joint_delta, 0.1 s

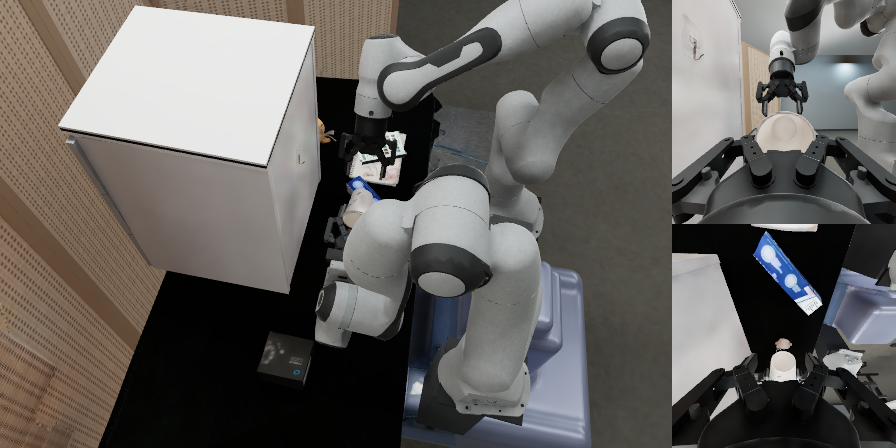R joints 16 -27 -9 -155 33 125 30, 357 -107 250, -4 50 -86, -100 -7 1, 75. L joints -12 14 13 -154 -95 77 123, 347 -8 224, 5 -98 18, -100 -5 0, 63. Camera 219 681 1317, 14 -50 -85, -97 -26 0

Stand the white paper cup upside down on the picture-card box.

R502497499498499501500501 L495555479517464472531499
